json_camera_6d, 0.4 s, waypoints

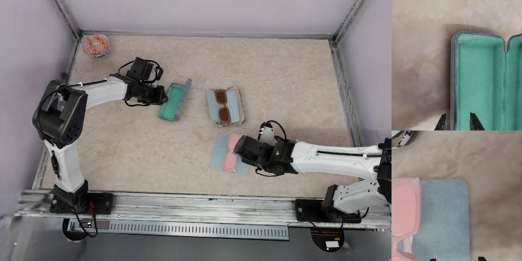R 193 77 924, -6 -5 100, 95 30 7, 29. L -126 -121 1049, 44 10 89, 89 8 -45, 20. Camera 932, -1 -42 -91
{"right": {"position": [0.193, 0.077, 0.924], "rotation": [0.306, -0.952, -0.030, 0.950, 0.303, 0.075], "gripper": 0.029}, "left": {"position": [-0.126, -0.121, 1.049], "rotation": [0.119, -0.992, 0.049, 0.888, 0.084, -0.452], "gripper": 0.020}}

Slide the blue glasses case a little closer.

{"right": {"position": [0.193, 0.077, 0.924], "rotation": [0.306, -0.952, -0.030, 0.950, 0.303, 0.075], "gripper": 0.031}, "left": {"position": [-0.126, -0.116, 1.062], "rotation": [0.115, -0.992, 0.058, 0.893, 0.078, -0.443], "gripper": 0.002}}
